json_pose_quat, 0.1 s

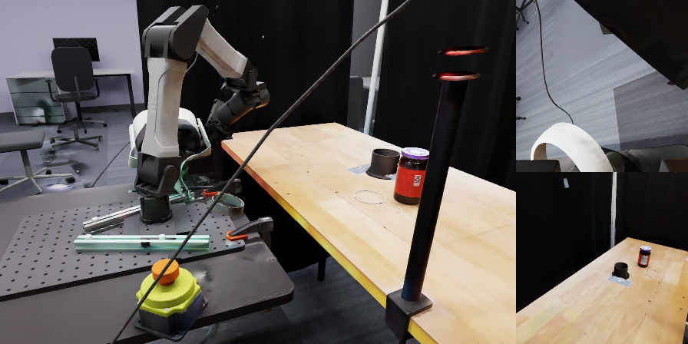R 155 277 105, -48 66 -58, 76 -2 -65, 18. Camera 8 -718 398, 28 89 -37, 95 -30 0
{"arm": {"position": [0.155, 0.277, 0.105], "rotation": [0.458, -0.715, -0.527, -0.004], "gripper": 0.018}}

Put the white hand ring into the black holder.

{"arm": {"position": [0.204, 0.284, 0.134], "rotation": [0.453, -0.742, -0.491, -0.055], "gripper": 0.000}}
